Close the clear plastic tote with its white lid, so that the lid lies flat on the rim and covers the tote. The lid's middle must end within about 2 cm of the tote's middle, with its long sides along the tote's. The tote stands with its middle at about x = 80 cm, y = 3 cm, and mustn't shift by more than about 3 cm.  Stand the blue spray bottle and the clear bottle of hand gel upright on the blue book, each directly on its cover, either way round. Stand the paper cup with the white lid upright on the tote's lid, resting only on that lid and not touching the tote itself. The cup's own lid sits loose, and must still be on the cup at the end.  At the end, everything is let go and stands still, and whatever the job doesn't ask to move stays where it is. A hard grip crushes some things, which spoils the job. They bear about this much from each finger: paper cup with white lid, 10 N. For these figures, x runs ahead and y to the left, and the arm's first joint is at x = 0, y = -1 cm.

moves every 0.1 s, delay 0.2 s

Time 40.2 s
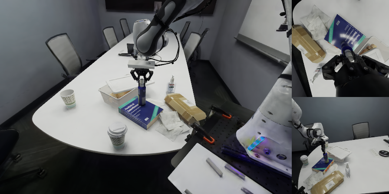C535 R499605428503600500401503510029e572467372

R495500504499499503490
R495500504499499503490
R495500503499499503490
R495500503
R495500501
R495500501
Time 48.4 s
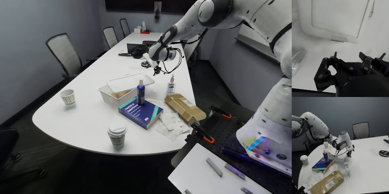C535 R516621509476591532438460568088e577505400

R480539503501500500500
R470526508503497500500
R464516511505495499500
R462509511505493498500
R462506511505492498500
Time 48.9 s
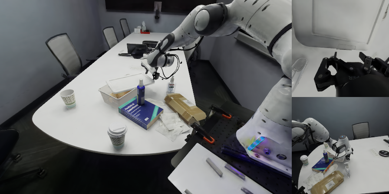C535 R513632505476592530438462568088e575513400

R471505510504494498500
R475506509504495498500
R478507508504495498500
R479507506504494498500
R480507505504495498500
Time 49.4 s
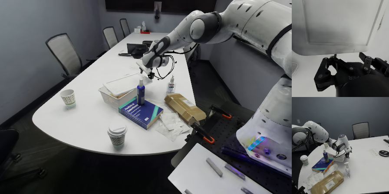C535 R503632506476592530432462563088e572519399

R482506505504495498500
R483506504504495498500
R483506504503495498500
R483506503503495498500
R484505504503495498500
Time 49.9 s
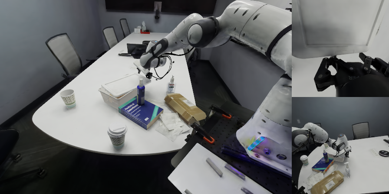C535 R498633506476592531429462559088e570523398

R487505504503495498500
R490506504503496499500
R493506504503497499500
R494506504503497499500
R494505504503497499500
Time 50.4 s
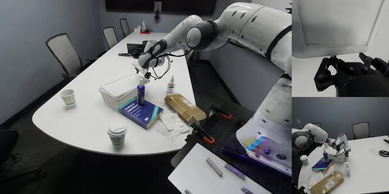C535 R496632506476592530427462558088e569526397

R493505504503497499500
R493503504503498500500
R494501504
R495498504
R497496504
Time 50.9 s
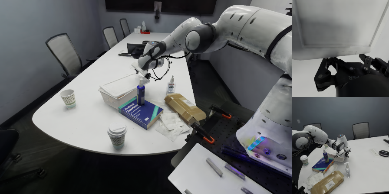C535 R495635506477592531426463555088e568528397

R499496502
R500498501
hold
hold
hold
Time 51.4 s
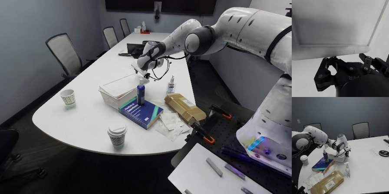C535 R494634507476591532426461554088e568530396

hold
R498500496500497499500
R495500494501495498500
R492500493501494498500
R493500493501495498500
